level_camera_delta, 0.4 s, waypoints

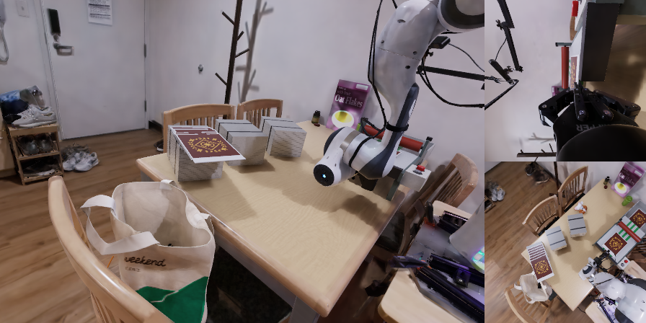R 535 315 892, 72 0 70, 0 100 0, 4. Camera 439, 7 42 90, 99 -15 0

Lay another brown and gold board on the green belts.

R500499500500500500499
